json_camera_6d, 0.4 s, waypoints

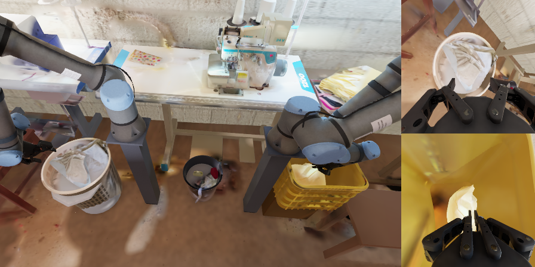R 612 173 1145, -26 35 90, 16 -90 40, 9. L -782 115 1100, 22 32 92, 80 -60 2, 87. Camera 1512, 3 -65 -76
{"right": {"position": [0.612, 0.173, 1.145], "rotation": [-0.952, -0.245, -0.184, 0.156, -0.905, 0.396], "gripper": 0.009}, "left": {"position": [-0.782, 0.115, 1.100], "rotation": [-0.560, -0.731, 0.389, 0.799, -0.601, 0.021], "gripper": 0.087}}

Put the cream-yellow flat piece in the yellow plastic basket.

{"right": {"position": [0.611, 0.199, 1.200], "rotation": [-0.959, -0.210, -0.193, 0.140, -0.936, 0.323], "gripper": 0.000}, "left": {"position": [-0.782, 0.115, 1.100], "rotation": [-0.560, -0.732, 0.389, 0.799, -0.601, 0.021], "gripper": 0.087}}
